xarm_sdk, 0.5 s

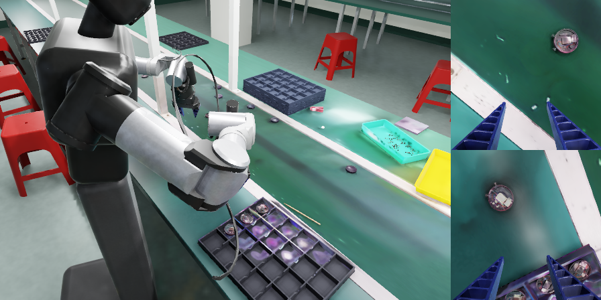R 317 -102 71, 2 21 -98, 100 -7 1, 57. L 299 453 52, 20 35 -92, 87 -50 0, 57. Camera 82 -803 788, 24 76 -60, 95 -30 0
right.set_servo_cartesian([316.6, -101.7, 70.6, 179.7, -12.0, 85.8])
right.set_gripper_position(473)
left.set_servo_cartesian([298.5, 452.6, 51.6, -179.9, -23.7, 60.0])
left.set_gripper_position(470)

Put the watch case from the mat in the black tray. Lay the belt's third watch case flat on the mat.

right.set_servo_cartesian([297.3, -49.9, 67.1, 179.7, -12.3, 93.6])
right.set_gripper_position(480)
left.set_servo_cartesian([365.6, 484.3, 55.4, -180.0, -24.0, 59.9])
left.set_gripper_position(476)
